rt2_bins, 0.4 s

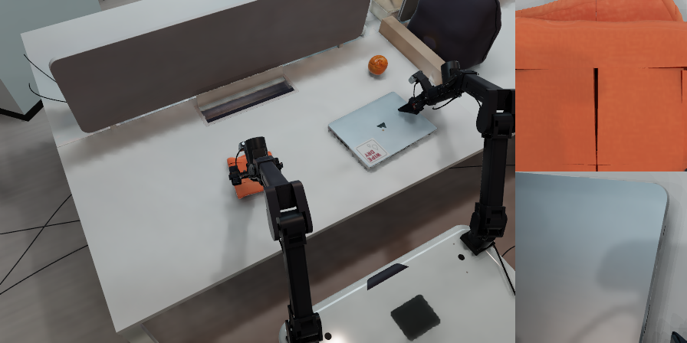R 519 -471 36, 54 38 -75, 30 -92 -25, 88. L 523 170 22, 52 -12 -84, -24 -97 -1, 88. Camera -157 526 1115, 51 -28 -82, -47 -88 1

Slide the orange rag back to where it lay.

0 127 128 125 128 128 128 0 133 164 129 128 127 128 0
